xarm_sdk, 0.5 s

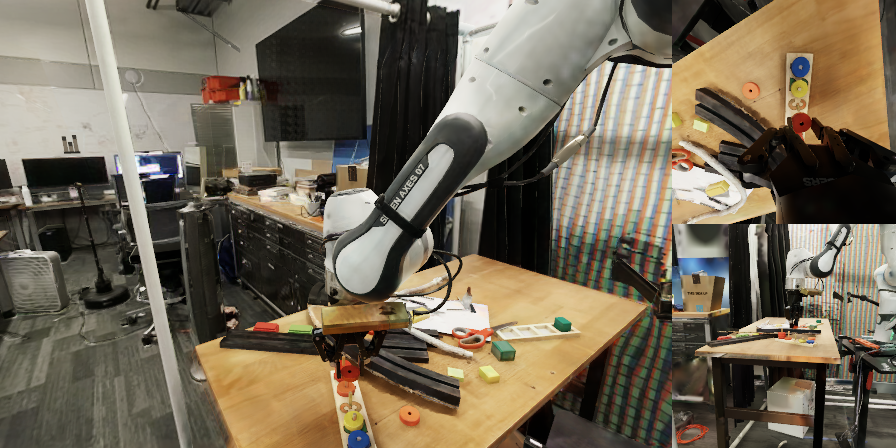R 499 69 85, 1 0 -100, 60 80 0, 36. Camera 130 459 508, 69 -68 -24, -70 -71 -2
arm.set_servo_cartesian([499.0, 69.1, 85.3, -180.0, 0.5, 143.2])
arm.set_gripper_position(371)

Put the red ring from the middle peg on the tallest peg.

arm.set_servo_cartesian([555.2, 28.5, 87.3, -179.8, 0.3, 143.2])
arm.set_gripper_position(2)
